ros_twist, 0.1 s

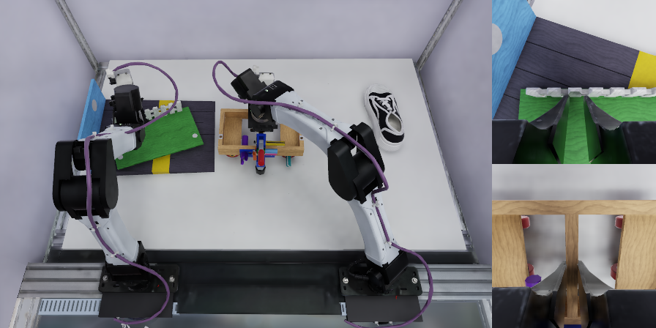R 415 -9 92, 51 0 -86, -2 -100 -1, 12. L 467 383 89, 79 37 -49, 38 -92 -8, 18. Camera -181 12 955, 48 2 -88, 1 -100 -2

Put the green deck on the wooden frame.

right_twist: {linear: {x: 0.057, y: -0.014, z: 0.029}, angular: {x: 0.03, y: -0.03, z: 0.09}}
right_gripper: {position: 0.000}
left_twist: {linear: {x: -0.004, y: 0.001, z: -0.004}, angular: {x: 0.00, y: 0.00, z: 0.00}}
left_gripper: {position: 0.017}
